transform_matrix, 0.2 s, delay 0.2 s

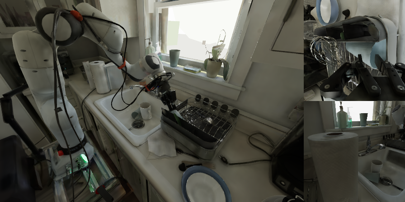R 491 -261 153, -15 -68 -72, 11 71 -69, 31. Camera 6 -600 576, 58 61 -54, 72 -69 -1
matrix: -0.983 0.109 -0.151 0.491 0.183 0.714 -0.676 -0.261 0.034 -0.692 -0.721 0.153; gripper: 0.031

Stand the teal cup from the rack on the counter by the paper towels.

matrix: -0.984 0.114 -0.135 0.489 0.176 0.725 -0.666 -0.275 0.022 -0.679 -0.734 0.134
